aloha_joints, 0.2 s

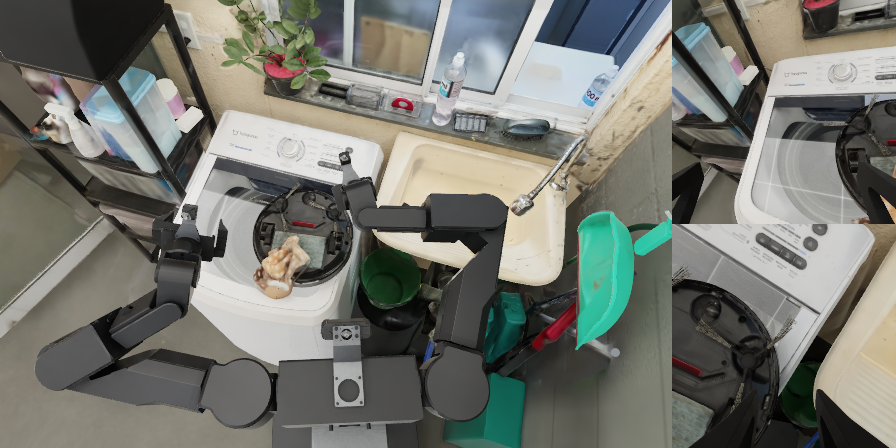R joints -97 19 88 -106 -73 -72 80, 500 -36 191, 56 5 -83, 23 -97 9, 37. L joints 90 -76 -53 140 65 44 -81, 352 316 336, 92 3 -40, -9 -96 -28, 99. Camera -96 20 1117, 48 -1 -88, -4 -100 -1
[1.579, -1.335, -0.928, 2.448, 1.134, 0.772, -1.421, 0.99, -1.694, 0.330, 1.539, -1.844, -1.280, -1.261, 1.395, 0.37]

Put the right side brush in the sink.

[1.579, -1.335, -0.928, 2.448, 1.134, 0.772, -1.421, 0.99, -1.603, 0.238, 1.543, -1.732, -1.305, -1.259, 1.378, 0.37]
